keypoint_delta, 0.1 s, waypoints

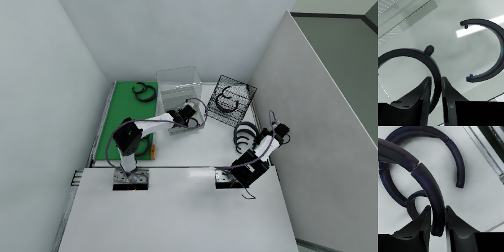R 459 848 354, 21 85 49, 77 16 -61, 15. L -3 848 482, 13 78 62, 95 8 -30, 10. Camera 964, 3 88 47, 100 -4 0

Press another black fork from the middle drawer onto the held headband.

R446445488484487516452493532 L503461478482483524506473524
